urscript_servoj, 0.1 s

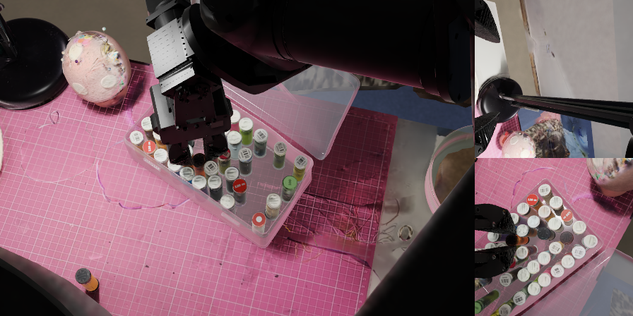R joints -84 -28 111 -94 -143 39 -55, 355 -65 65, 0 1 -100, 44 -90 0, 16. L joints 20 10 28 -154 -14 75 -55, 376 337 235, 78 -22 -59, -27 -96 0, 92. Camera 40 -198 865, 37 10 -92, 22 -98 -1
servoj([-1.4627, -0.4842, 1.9355, -1.6446, -2.5016, 0.6824, -0.9575]) # right
rq_move(211) # right
servoj([0.3435, 0.1789, 0.4958, -2.6850, -0.2496, 1.3021, -0.9656]) # left
rq_move(0) # left

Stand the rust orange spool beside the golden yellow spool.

servoj([-1.4737, -0.4900, 1.9322, -1.6571, -2.5156, 0.6842, -0.9681]) # right
rq_move(229) # right
